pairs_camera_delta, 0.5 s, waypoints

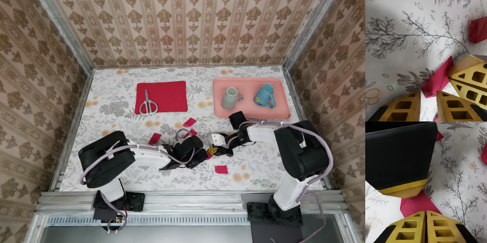R 129 135 882, -73 45 52, -17 -85 50, 0. L 91 159 869, 60 15 78, 68 -61 -41, 14. Camera 851, -2 -50 -87

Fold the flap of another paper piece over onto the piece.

R: position x=+4 y=-16 z=-22 rotation rx=-0.4 ry=+0.5 rz=-0.5 | L: position x=+11 y=-18 z=-8 rotation rx=+0.9 ry=+0.7 rz=-1.4 grip=+1
